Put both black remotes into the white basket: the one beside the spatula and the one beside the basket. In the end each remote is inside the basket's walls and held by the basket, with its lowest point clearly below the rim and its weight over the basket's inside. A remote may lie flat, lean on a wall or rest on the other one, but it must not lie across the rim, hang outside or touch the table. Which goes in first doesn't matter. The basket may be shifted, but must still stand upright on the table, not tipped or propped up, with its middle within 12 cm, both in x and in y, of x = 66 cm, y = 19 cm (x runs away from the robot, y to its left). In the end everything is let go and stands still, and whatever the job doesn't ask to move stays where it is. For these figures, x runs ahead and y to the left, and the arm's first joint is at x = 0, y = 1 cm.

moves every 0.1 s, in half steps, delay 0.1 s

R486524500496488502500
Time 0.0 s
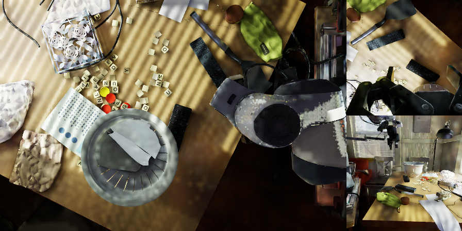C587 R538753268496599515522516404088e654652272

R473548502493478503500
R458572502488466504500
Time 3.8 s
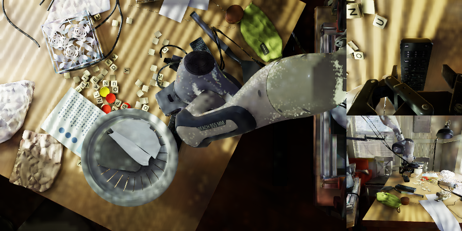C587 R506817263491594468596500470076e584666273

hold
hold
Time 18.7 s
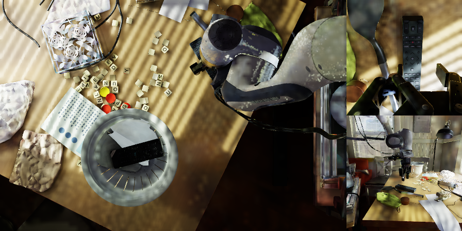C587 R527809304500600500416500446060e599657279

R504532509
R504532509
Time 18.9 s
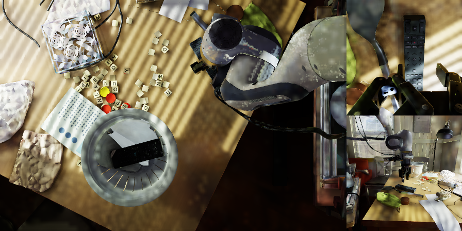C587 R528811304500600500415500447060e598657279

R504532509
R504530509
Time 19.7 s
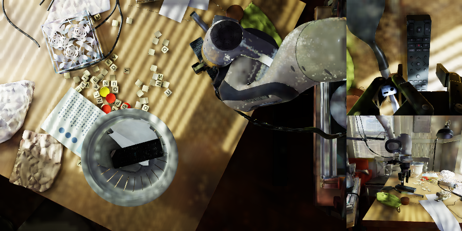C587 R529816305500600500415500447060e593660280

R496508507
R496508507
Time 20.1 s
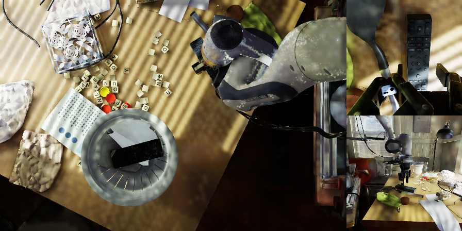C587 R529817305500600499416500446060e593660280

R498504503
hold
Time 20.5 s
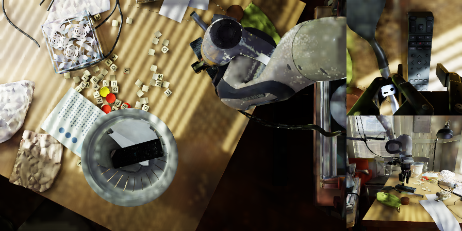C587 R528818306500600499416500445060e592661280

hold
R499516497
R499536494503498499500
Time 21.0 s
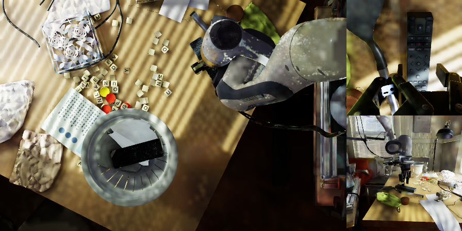C587 R528819305500600500416500445060e590662280

R499542502
R498532503
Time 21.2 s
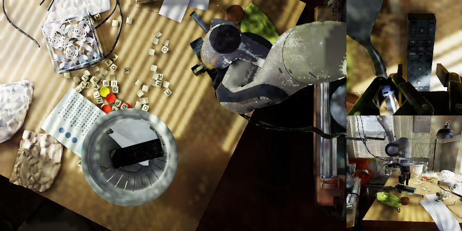C587 R528823305500600500417500445060e587664280

R497518505
R496508502
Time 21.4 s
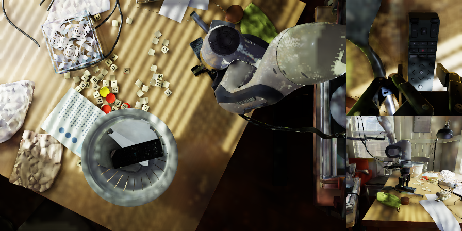C587 R528826305501600501417501445060e585665280

hold
hold
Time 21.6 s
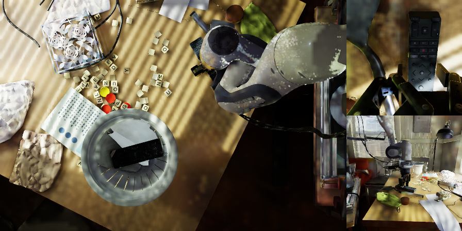C587 R528826305501600501417501445060e584666280

R499498502499500502460
R500498500499500502460
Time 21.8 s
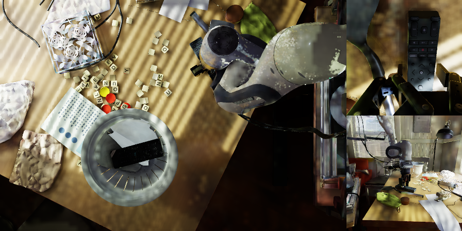C587 R528826305500600501417501445058e584666281

R502498501500500500460
R502498501500500500460
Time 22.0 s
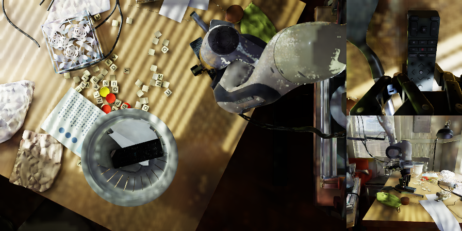C587 R528826305500600500417500445045e584666281

R503500499500500500460
R503500499500500500460
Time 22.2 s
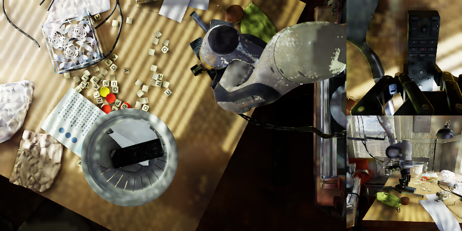C587 R528826305500600500417500445043e584666281

R503500499500500500460
hold
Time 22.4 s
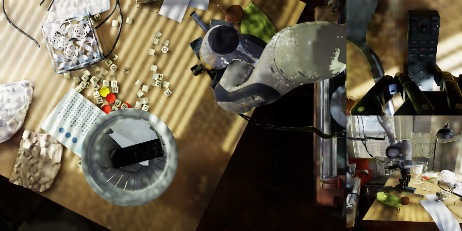C587 R528826305500600500417500445043e584666281

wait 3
R503472499
R503446499
R497404493498500499490
R496370483498500496490
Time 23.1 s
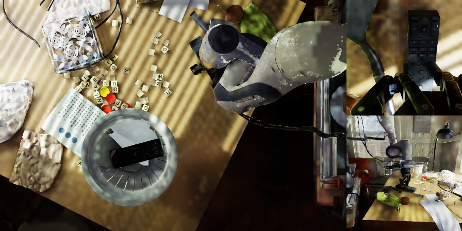C587 R527824306499600501417500444043e586665281

R476356452495502497490
R460356425495504497490
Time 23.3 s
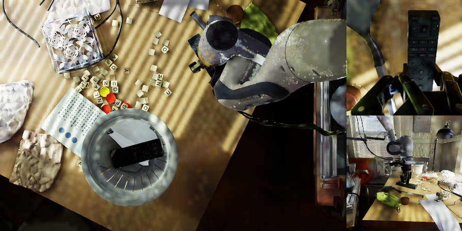C587 R526817306500600500417500444043e591661280

R445370404495504497490
R436386398496504495490
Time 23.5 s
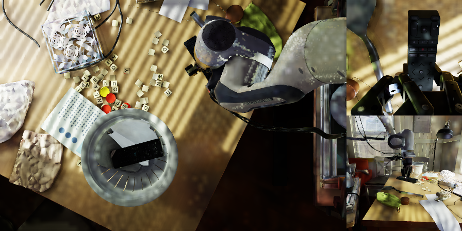C587 R522807300500600498417499444043e598657278

R429398399497504493490
R426404404498504492490
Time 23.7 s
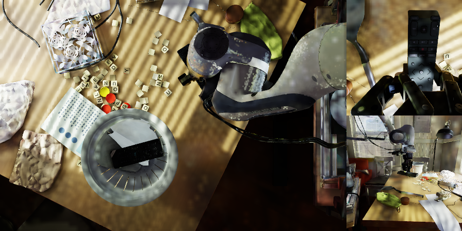C587 R517799292500600496417498444043e603655277

R422406406500504493490
R421406408500504493490
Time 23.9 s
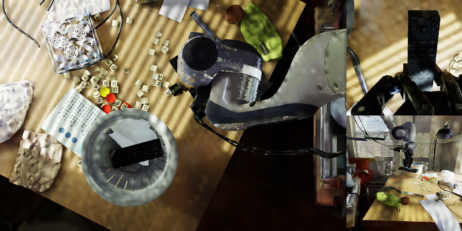C587 R511792285500600495417497444043e604654275

R425412412500504493490
R430418420503504492490
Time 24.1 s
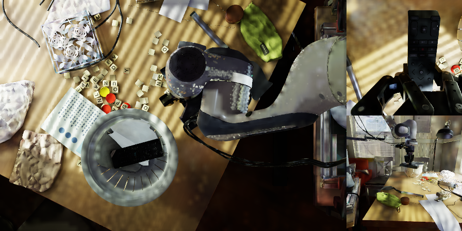C587 R506786277501600494418497443043e604654274

R452444448503504492490
R470470472504504493490
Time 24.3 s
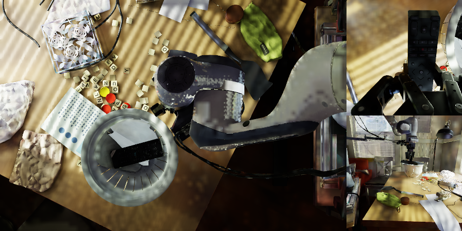C587 R501780271501600493418497443043e604654273

R487492494504504493490
R496500502504504493490
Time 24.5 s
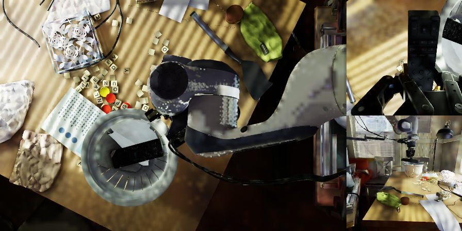C587 R499777269501600493418497443043e603655273

R498500503504506493490
R496496502503506495490
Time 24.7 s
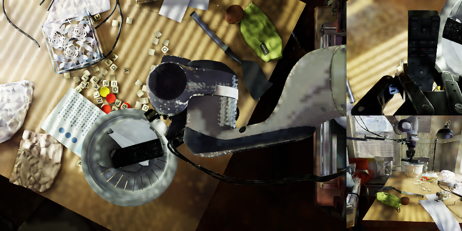C587 R499778269502600493418498443043e603655272

R496494502505504496490
R496496502
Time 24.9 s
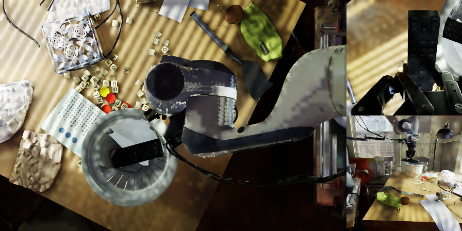C587 R498778269503600493417499444043e602655272

hold
hold
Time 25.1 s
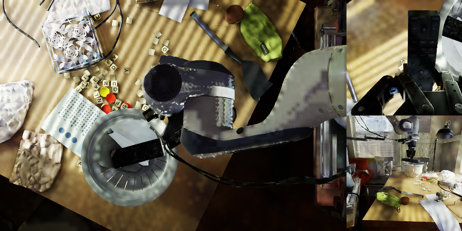C587 R498777269504600494417500445043e602655272

hold
hold
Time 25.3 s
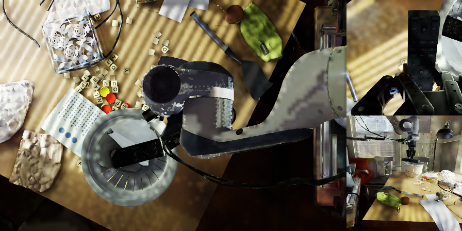C587 R498777269504600495416501445043e602655272

hold
hold
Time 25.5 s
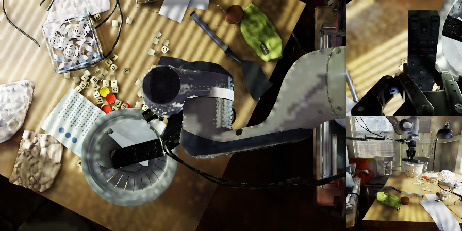C587 R498777269504600495416501445043e601655272

hold
R483496478
R463492453
R446490433498500499490
R434490421
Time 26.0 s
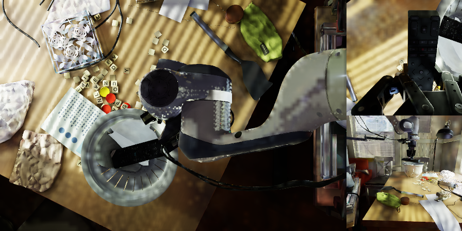C587 R496776266504600495417501445043e600656271

R429494417
R445498437
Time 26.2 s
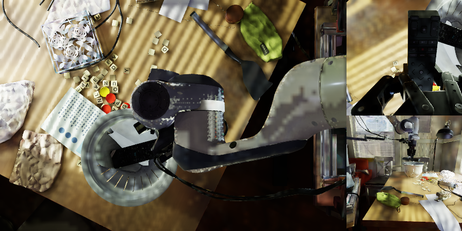C587 R492775261504600496417501445043e598657269

R444500439
R442498435494502498490
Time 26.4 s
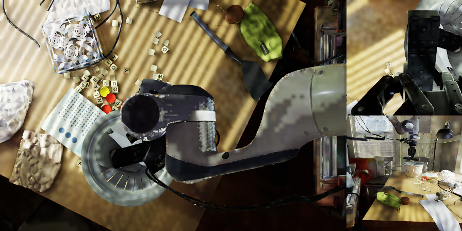C587 R488774256504600496417501444043e595659267

R434494425492502497490
R446496435492502497490
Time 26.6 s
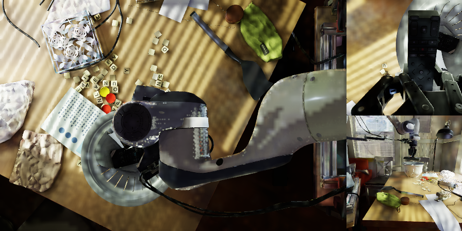C587 R484774252504600496417501444043e592661266

R445514434492502497490
R443530433494502498490
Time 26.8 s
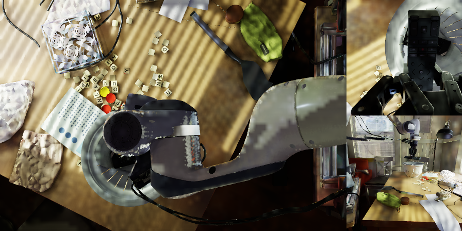C587 R480773247504600496417501444043e589663264

R440542427492502497490
R454536442492502497490
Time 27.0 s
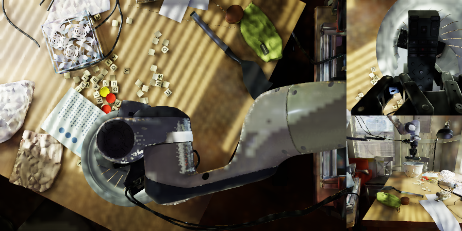C587 R477775244504600495417501444043e586665263

R464554456492502497490
R475570472492502497490
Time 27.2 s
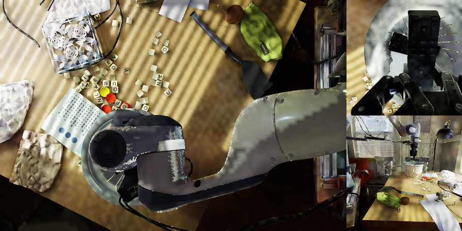C587 R474778239505600495417501444043e582668261

R479586477492502497490
R481572481493502500490
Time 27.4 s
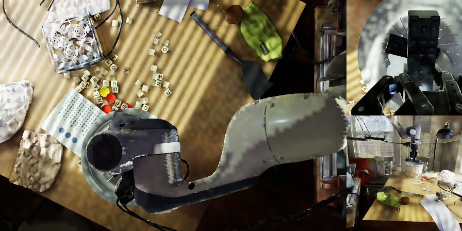C587 R473783238506600495417502444043e579671260

R482576484492500502490
R484570485492500502490
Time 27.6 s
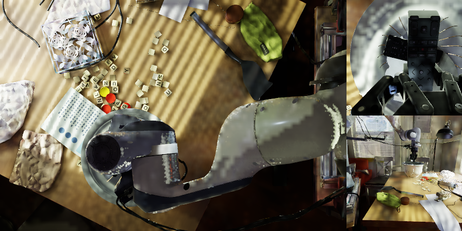C587 R473789238507600495417503445043e577674259

R484566488491500504490
R486560489491500504490
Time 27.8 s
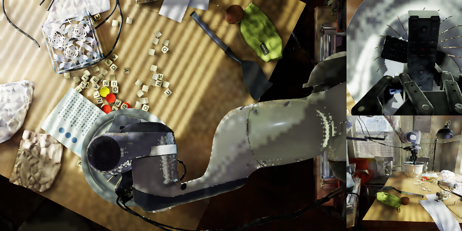C587 R473794237508600495417504445043e575676258

R486550489491500504490
R488542490491500504490
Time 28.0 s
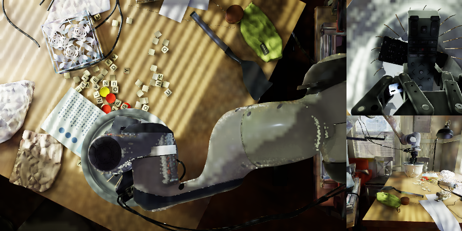C587 R473799237508600495417504445043e573678258

R488534490491500504490
R488526490491500504490
